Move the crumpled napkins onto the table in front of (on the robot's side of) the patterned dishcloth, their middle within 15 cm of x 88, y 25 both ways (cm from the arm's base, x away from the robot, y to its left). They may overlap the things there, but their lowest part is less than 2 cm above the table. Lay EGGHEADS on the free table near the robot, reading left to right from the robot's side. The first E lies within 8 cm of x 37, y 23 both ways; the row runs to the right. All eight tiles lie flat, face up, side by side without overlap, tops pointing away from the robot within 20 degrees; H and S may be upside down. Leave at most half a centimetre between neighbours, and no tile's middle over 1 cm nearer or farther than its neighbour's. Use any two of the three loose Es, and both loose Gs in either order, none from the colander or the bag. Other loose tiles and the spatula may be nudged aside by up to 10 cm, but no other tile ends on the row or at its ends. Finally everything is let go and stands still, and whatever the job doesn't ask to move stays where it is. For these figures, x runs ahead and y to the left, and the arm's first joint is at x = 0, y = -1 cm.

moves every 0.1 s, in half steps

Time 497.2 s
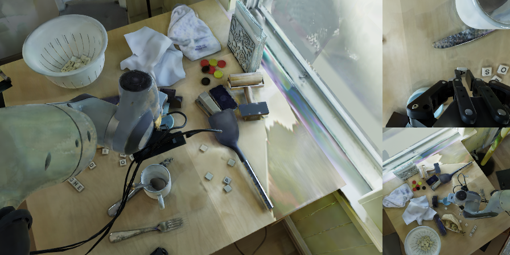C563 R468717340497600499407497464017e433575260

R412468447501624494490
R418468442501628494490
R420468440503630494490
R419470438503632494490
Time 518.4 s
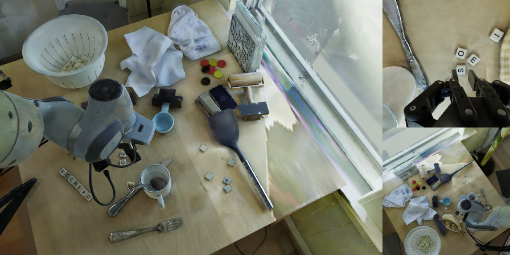C563 R456719335500600499449501586027e417570266

R505532505
R505532507
R505530509
R505524509
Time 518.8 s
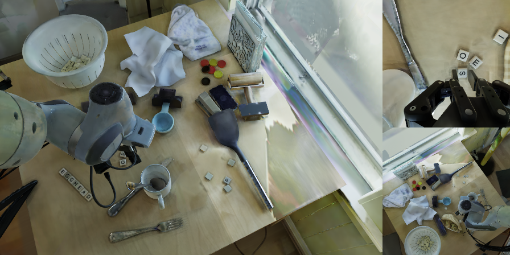C563 R456721335500600498449501586027e417571267

R506520511
R506516511
R507514511
R507514511
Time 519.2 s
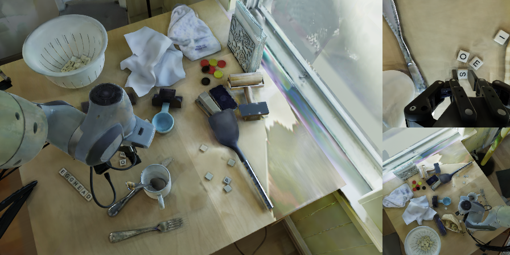C563 R456722335500600499449501586027e417572267

R507514511
R505514509
R503510508
R503506506
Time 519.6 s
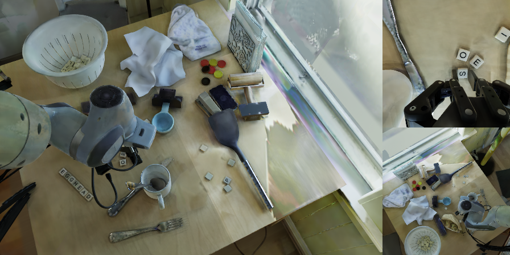C563 R456724336501600500449500586027e418573268

R501502504
hold
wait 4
R498496498
R498494498
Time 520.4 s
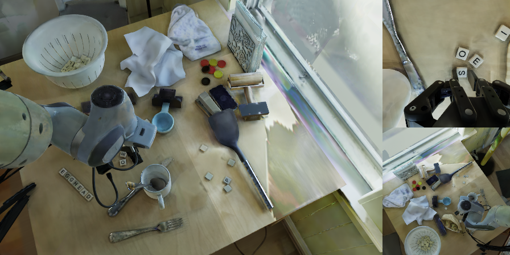C563 R457724336501600500449500586027e418573268

R498494498500500502480
R498494498500500502480
R498494498500500502484
R500494498500498500489
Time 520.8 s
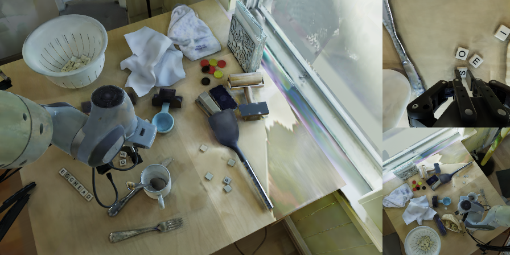C563 R457724336500600500450500586017e418573268

R500494498500498500489
R498494498500498500489
R498494498
R498494498
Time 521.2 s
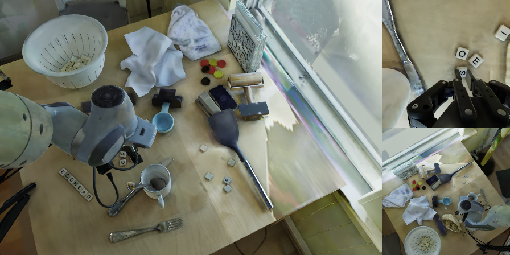C563 R457724336500600500449500586017e418573268

R498496498
R498496496
R498490496
R497482494
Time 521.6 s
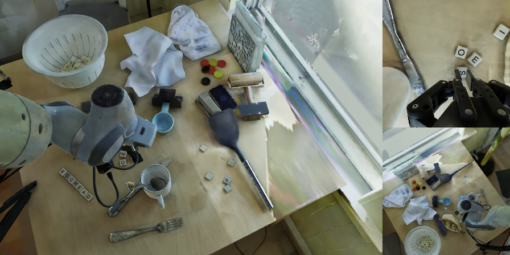C563 R457723337501600501449499586017e418573268

R497464494
R497450492
R479444464496512502490
R462444438496524502490
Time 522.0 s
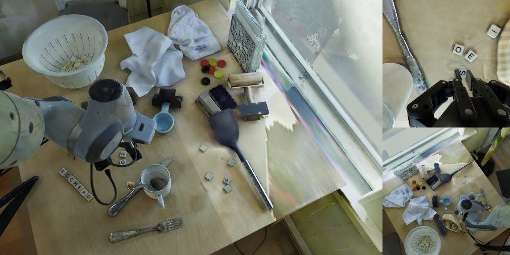C563 R456717336500600501450499587017e416569264

R441458405496552501490
R426472382496574501490
R419486371498592498490
R417494370499602496490
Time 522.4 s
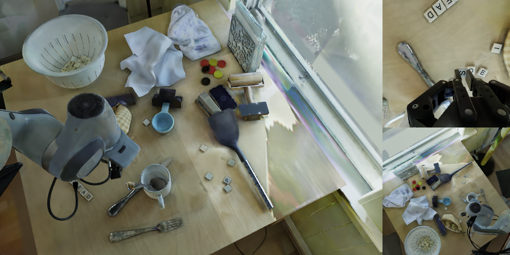C563 R447714321498600499483501599017e410561257

R424500379499606496490
R431502388501608496490
R444504408501604496490
R454506423501600496490
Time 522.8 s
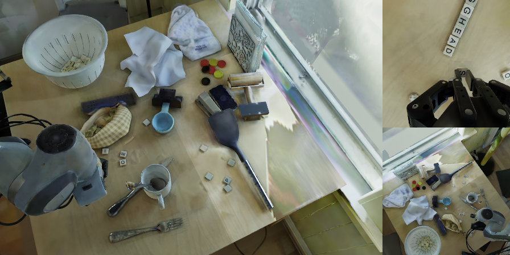C563 R437716307498600499529502596017e405557252

R469510446501580496490
R479514460503562496490
R491518477503540496490
R497520490501524496490
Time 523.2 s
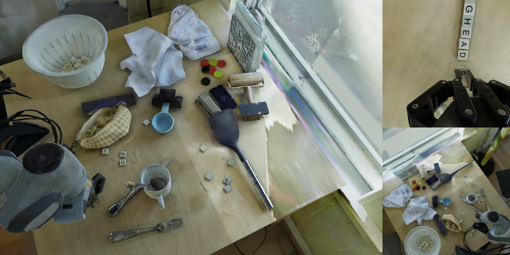C563 R432718298499600499559502581017e403556251

R500522500501514496490
R503524506501510496490
R505526507501508496490
R507526509502506498490
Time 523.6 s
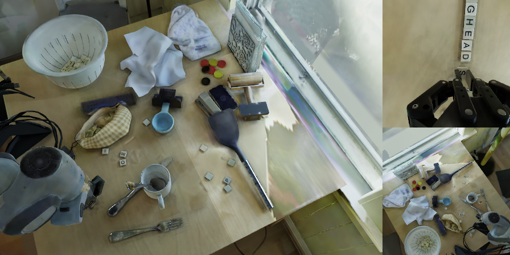C563 R430720297499600500562501578017e403556253

R506522511
R506520513
R506516515
R506514517
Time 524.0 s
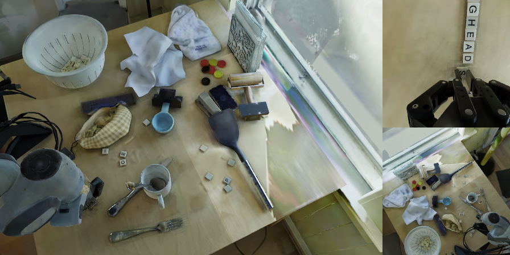C563 R430721297499600500563501577017e404557254

R507512519
R508512517
R508510517
R510510515
R510510515
R510510515
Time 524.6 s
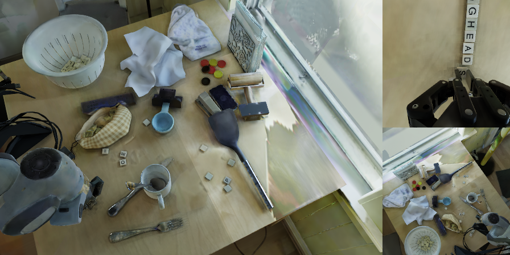C563 R429722298499600500563501578017e404558255

R510510515
R507510511
R505510507
R502506504
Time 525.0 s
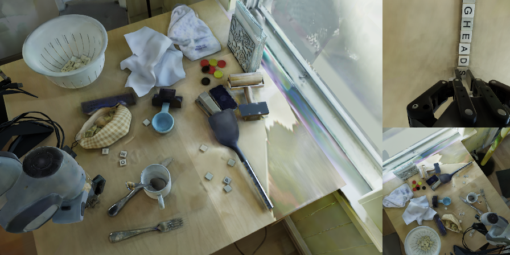C563 R430723299500600500563500578017e404559256

hold
hold
hold
hold
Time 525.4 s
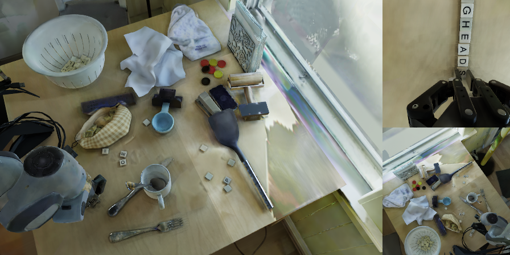C563 R431723299500600500564500577017e404559257

hold
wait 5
R498496498500500500514
R498496498500500500512
R498496500500500500512
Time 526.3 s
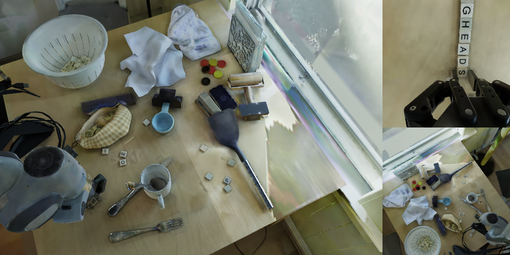C563 R431723300500600500564500577028e404559257

hold
hold
hold
R498500496
R498500496
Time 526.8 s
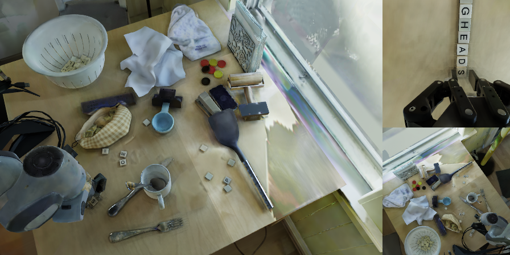C563 R431723300500600500564500577029e404559257

R498500496
hold
hold
R502486500
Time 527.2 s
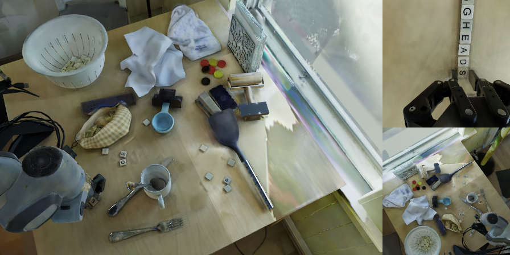C563 R430723299500600500564500577029e403559256

R502472500
R500448500498500500516
R496428501498498500516
R490412503500500502512
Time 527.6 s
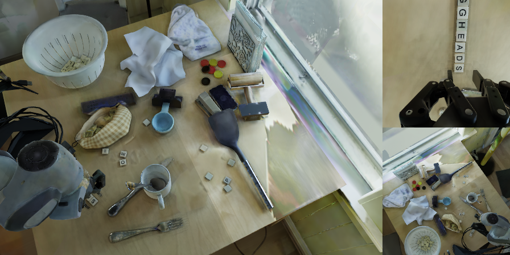C563 R431717300501600499564500577044e401555251

R484404504
R480402505
R481402507
R481404509
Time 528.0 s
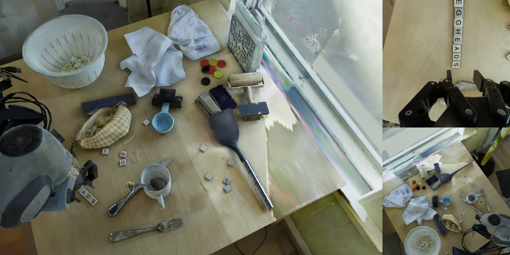C563 R429705302501600499564500577045e399549238

R481406510
R483418512
R485428512
R491448509
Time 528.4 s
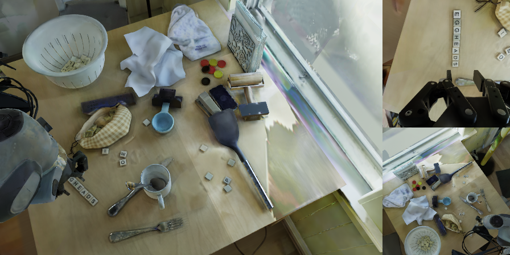C563 R426693303499600500564500577045e400546224

R495464509
R499480508
R503490506
R505496505
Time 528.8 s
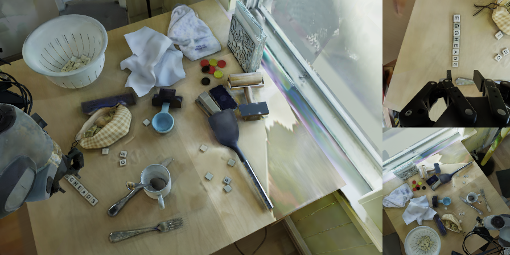C563 R424689304499600501564500576045e400546219

R507498505
R507498505
R507498505
R507498505
R507498505
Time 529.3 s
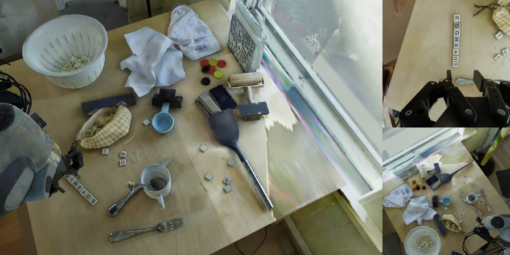C563 R424689304499600501564500577045e400546219

R509498505
R508500503
R506502501
R504502499
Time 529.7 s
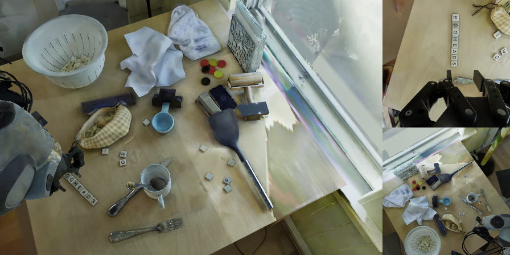C563 R425688304500600501564500577045e400546219

R502504500
hold
hold
hold
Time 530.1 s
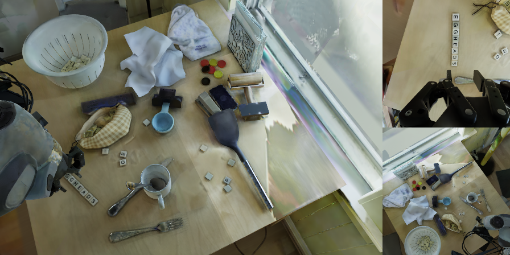C563 R425688304500600500564500577045e400546219

hold
hold
hold
hold
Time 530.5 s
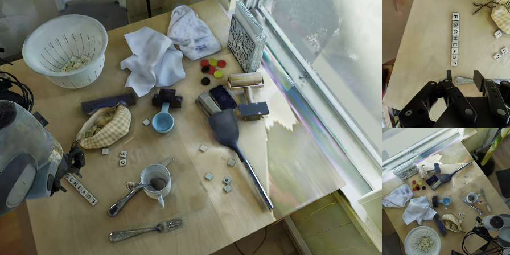C563 R425689304500600500564500577045e400546220

hold
hold
hold
hold
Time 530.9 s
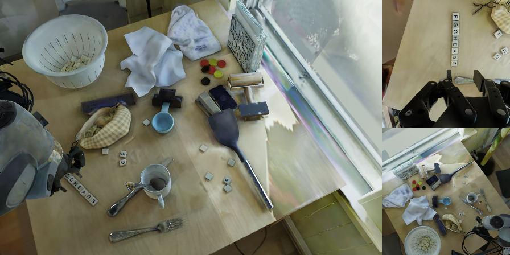C563 R425689304500600500564500577045e400546220

hold
hold
hold
hold
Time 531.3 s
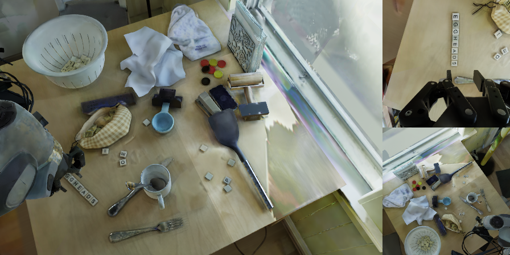C563 R425689304500600500564500577045e400546220

done
